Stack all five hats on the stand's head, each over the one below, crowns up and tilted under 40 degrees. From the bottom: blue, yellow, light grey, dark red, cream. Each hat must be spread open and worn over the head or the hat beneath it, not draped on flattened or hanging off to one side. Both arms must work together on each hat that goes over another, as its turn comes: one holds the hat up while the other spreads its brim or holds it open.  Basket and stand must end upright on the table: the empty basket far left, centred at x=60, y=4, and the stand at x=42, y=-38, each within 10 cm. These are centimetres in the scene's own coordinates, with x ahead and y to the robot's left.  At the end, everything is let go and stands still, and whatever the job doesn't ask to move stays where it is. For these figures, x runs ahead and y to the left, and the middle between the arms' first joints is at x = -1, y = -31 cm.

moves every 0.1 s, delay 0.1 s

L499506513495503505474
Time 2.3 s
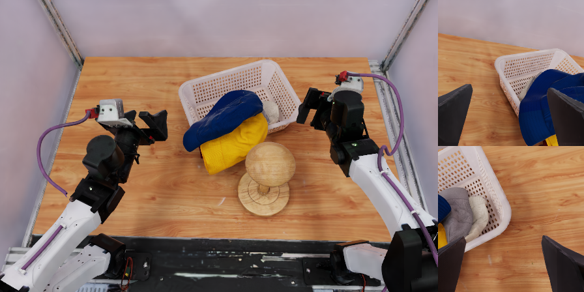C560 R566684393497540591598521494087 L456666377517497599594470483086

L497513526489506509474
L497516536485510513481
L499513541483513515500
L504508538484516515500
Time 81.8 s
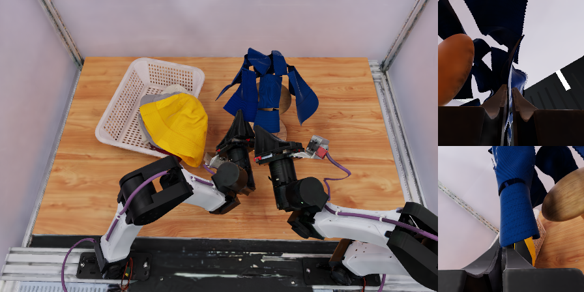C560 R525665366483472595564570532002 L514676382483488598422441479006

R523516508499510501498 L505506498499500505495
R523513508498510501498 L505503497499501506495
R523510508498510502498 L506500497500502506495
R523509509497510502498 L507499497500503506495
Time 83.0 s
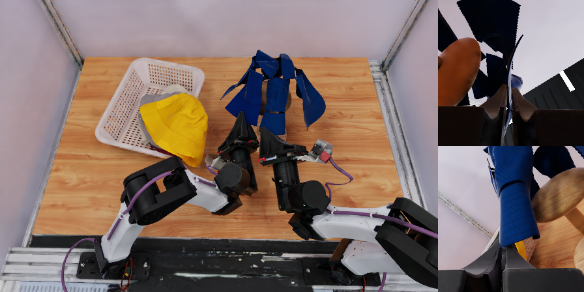C560 R529668367489472595565571529002 L515677382483488598424438479006

R503504502
R501503501 L499501499
hold
hold
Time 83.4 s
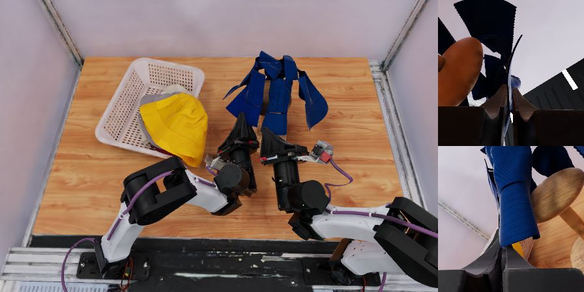C560 R530669367491473596565572526002 L515677382484488598425437480006

hold
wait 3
R496513500500497497498 L494510500497495500495
R491526500500494496498 L489521501495490501495
R488537500498491494498 L487531502493486502495
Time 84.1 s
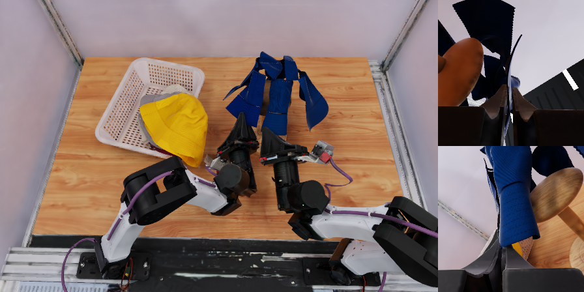C560 R530670367491473596565571526002 L515678382483489598426436480006

R486541500495489493498 L486536503492485501495
R488533498495490494498 L489531503494487500495
R488530498494490494498 L493525503496488498495
R488529499494489494498 L496520504497489497495
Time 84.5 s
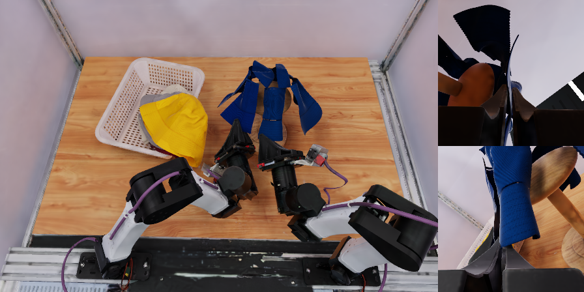C560 R528680368485476596567569528002 L511688382471495596432431476006

R489529499494489494498 L499519504498490496495
R490525498495490495498 L500514504499493496495
R489524497495491495498 L501512503500494496495
R489522497495491496498 L502509503501495496495
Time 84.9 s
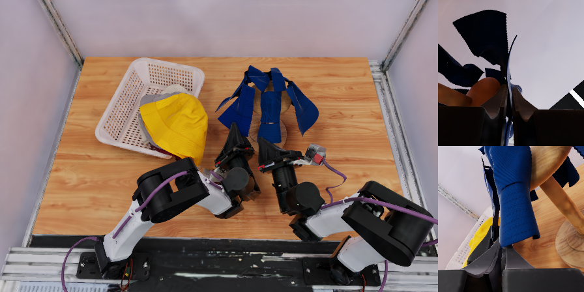C560 R528685369481479596568568528002 L509693383465498594434429474006

R490522497495491496499 L504508504501496496495
R490522496495491496498 L503509504501496496495
R489522495494490496498 L503509504501496497495
R488523495494490496499 L503509504501496497495
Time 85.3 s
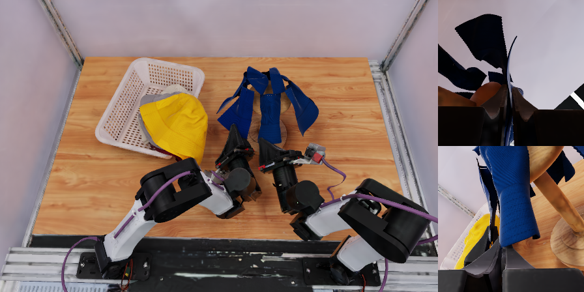C560 R529687370481481596569567527002 L509695383463499593435429473006

R488523494494490496498 L503508504501496497495
R488522494494491496498 L503507503501497497495
R488521494494491496498 L503507503501497497495
R489521494494492497498 L503507503501497498495
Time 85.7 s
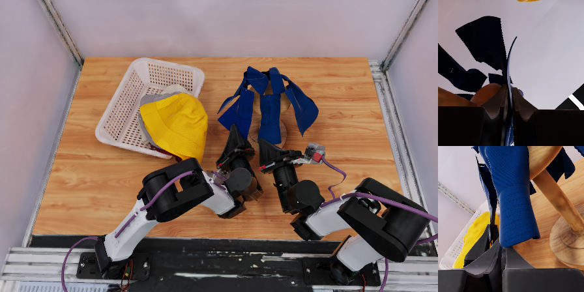C560 R529687370479481596569566528002 L510695383461499592435430472006

R489520494494492497499 L503507503501498498495
R489520494494492497499 L503507503501498498495
R489520494495492496499 L502506502
R490519494495493496499 L501505501
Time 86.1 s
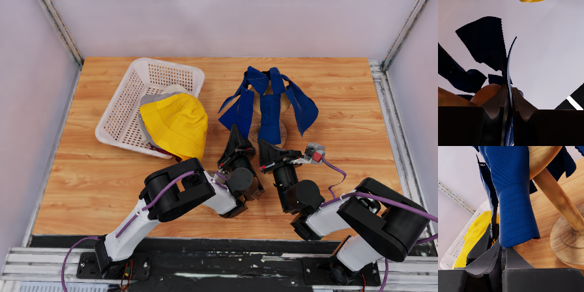C560 R529688370478481596569566528002 L510695384461499592433431471006

R490519494495493496499 L500504501
R490518494495493497498 L499503501
R490518494495493497498 L499503501
R490518494495493497498 L499503500
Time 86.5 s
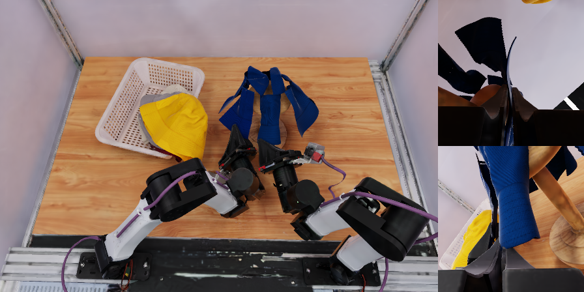C560 R528688370478482596569566528002 L510696384460500592432433470006

R490517494495493497498 L499503501
R490517494495493497498 L500503501
R490517494495493497498 L500502500
R490517494495493497498 L500502500
R490517494495493497498 L500502500
R490517494495493497498 L500502501
R490517494495493497498 L500502501
R490517494495493497498 L500502500
R500500500500500500498 L500500500500500500495
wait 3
L500500500500500500515
L500500500501500501515
L499500497500506506513
L500501492499513512500
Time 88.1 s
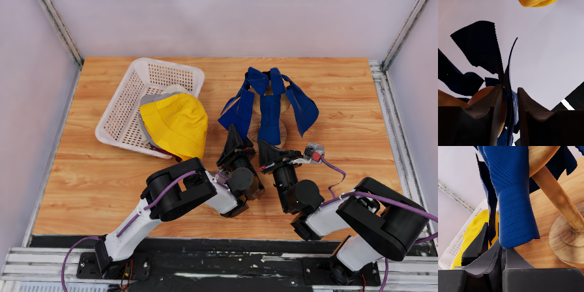C560 R528688370478482596570566528002 L509696384459500591432434469019

L500501487498518518500
L501496485498522519500
L505492484497523518500
L507493482495524520500
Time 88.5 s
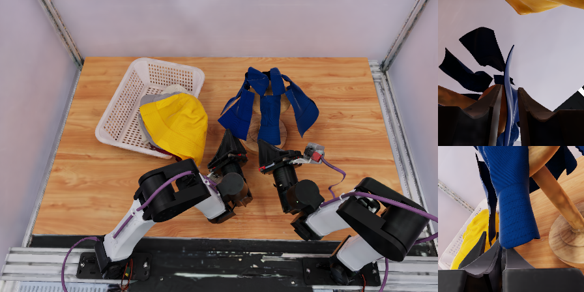C560 R528689370478482596570566528002 L506698380473497596439423481019

L506496481493523521500
L505498479492523522500
L501497479491522522500
L496496479491521523500
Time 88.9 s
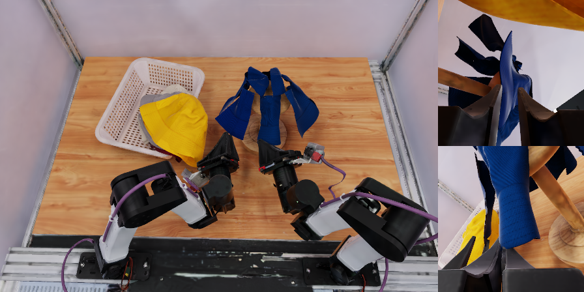C560 R528689370478483596570566528002 L505695375491500600450413496019

L490493479493520525500
L485492480494519527500
L482494480495520530500
L482494480495520531500
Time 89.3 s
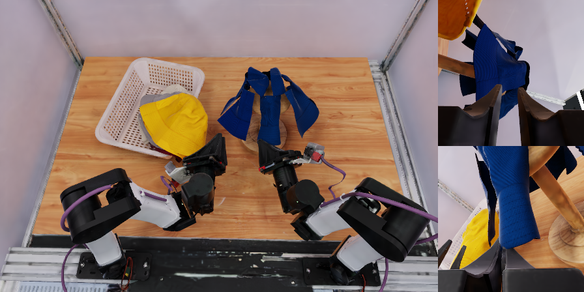C560 R528689370478483596570566528002 L499688371505503600461408505019

L490503484496516526500
L499515488496512521500
L507528491495508518500
L507531493495506515500
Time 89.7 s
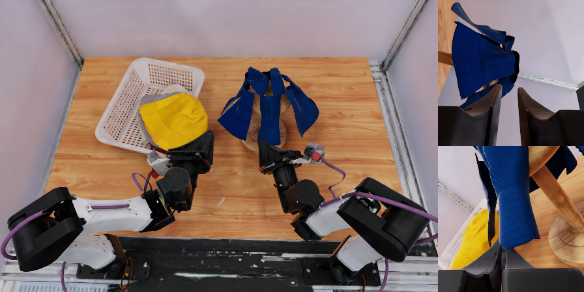C560 R528689370478483596570566528002 L495682368516506598476403510019

L504523494497504511500
L503518495498503509500
L502514496498502507500
L502507497499502504500
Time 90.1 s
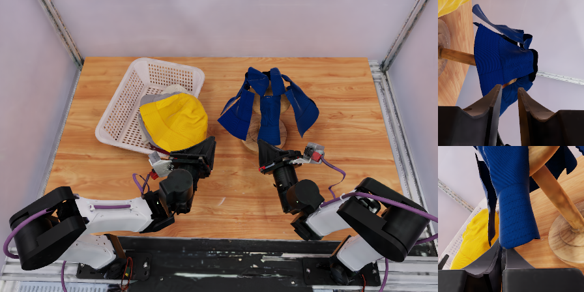C560 R528689370478483596570566528002 L495687367518510598484402513019

L501501498
hold
L500498499
L500497499
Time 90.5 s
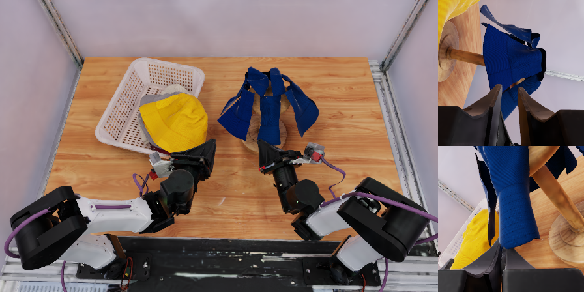C560 R528689370478483596570566528002 L496689366519511598488402514019

L499497500
L499497500
L499497500
L499497500
L499497500
L500497500
R500504500499498499498 L500497500
R499509500498495498498 L500498500
R499514499497493497499 L500498500
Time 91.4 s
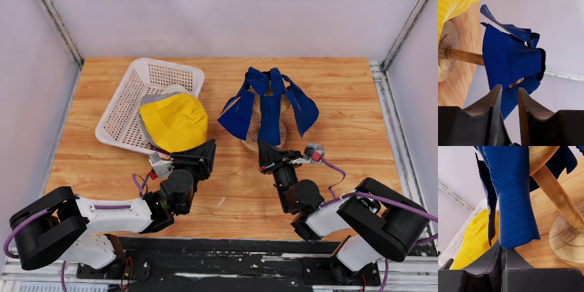C560 R528689370477483596569566528002 L495688366519511598487402514019

R497518498496490496499
R497517498496492496499
R496519498496492495499
R495521498495493494499
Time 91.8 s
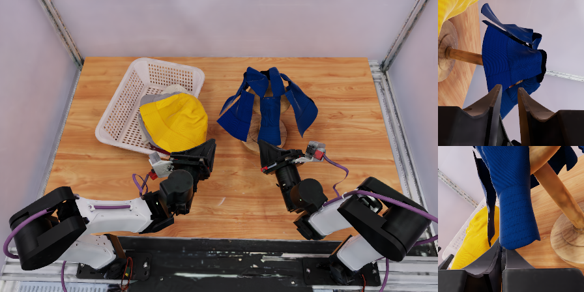C560 R529689370472482594568566533002 L495688366519511598487402514019

R495523498495492494498
R495525499494492493499
R495528499494492493499
R494529498493492492498
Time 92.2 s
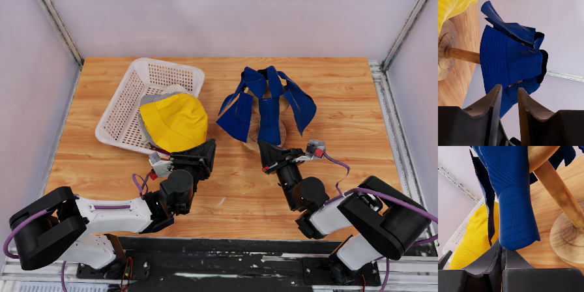C560 R528690371467483593568564536002 L495688366519511598487402514019

R495527498494493493498
R494525497494494494498
R495524496494495494498
R495523496494496494498
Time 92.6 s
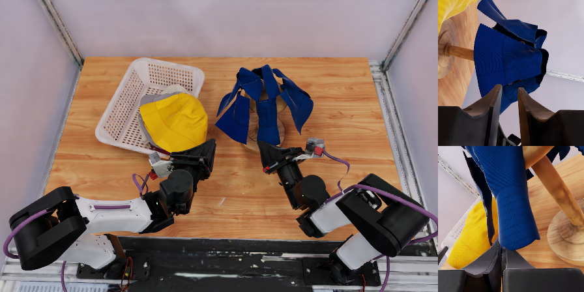C560 R528692371465484592568563537003 L495688366519511598486402514019

R496523497494496495498
R497522497494497495498
R498520497495497495498
R497518497495497496498
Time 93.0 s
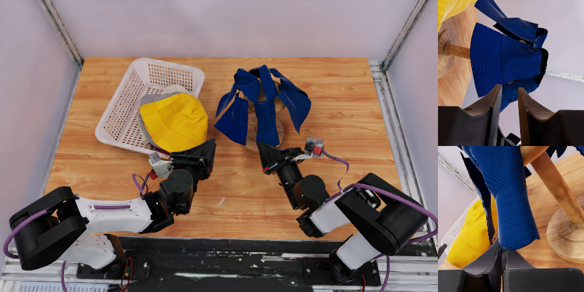C560 R528693371463485592568563538003 L495688366519511598486402513019

R499516498496498496498
R499514498496499497498
R499513498496499497498
R499513498496499497498
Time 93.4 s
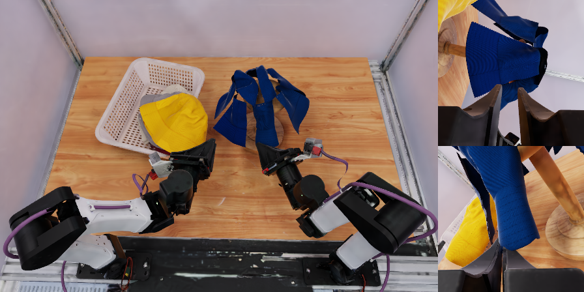C560 R527694371462486591568563538003 L495688366519511598486402513019

R500513498496499497498
R500513499496499497498
R500513498496499497498
R500513498496499497498
R499513498496499497498
R500513498496499497498
R500513498496499497498
R499513498495503500498
R498512497494507503498
R498512498492512506498
R499509498492515509498
R502504501493518511497
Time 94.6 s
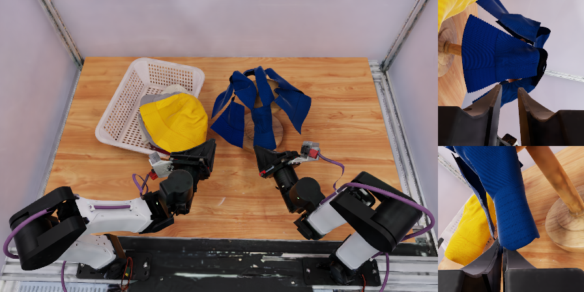C560 R526696369465489593568565533004 L495688366519511598486402513019

R504498504494520513497
R506495506496517512497
R509496506497514510497
R511498506497511507497
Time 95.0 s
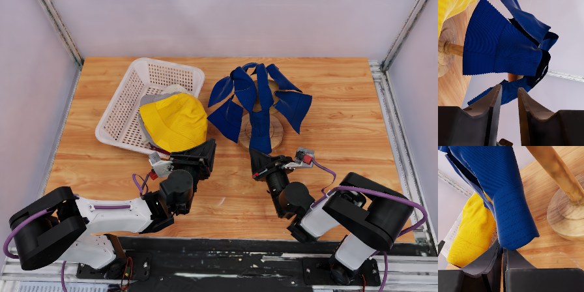C560 R523697368474492596567571524004 L495688366519511598486402513019

R509497505498509506497
R507495505499507505497
R507493505500507505497
R507493504500506505497
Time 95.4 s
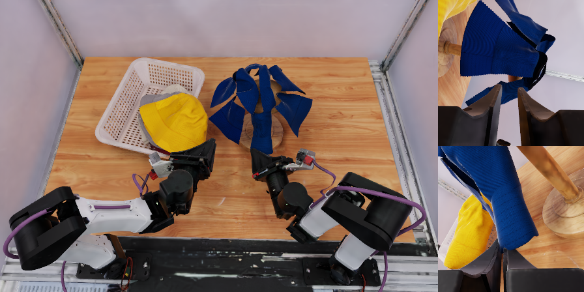C560 R524698369478494597566573520004 L495688366519511598486402513019

R506493504501506504497
R506494503501505503496
R506494503501504502496
R506495503501503501496
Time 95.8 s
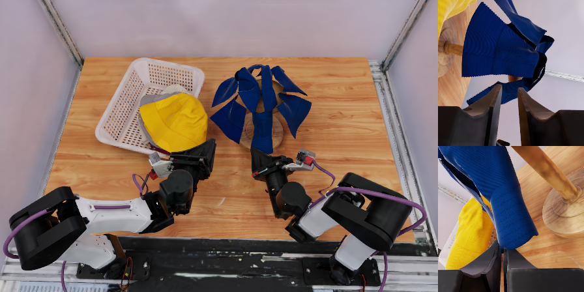C560 R524698369480494598565574518004 L495688366519511598486402513019

R505496502
R504496501
R503497501
R503497501
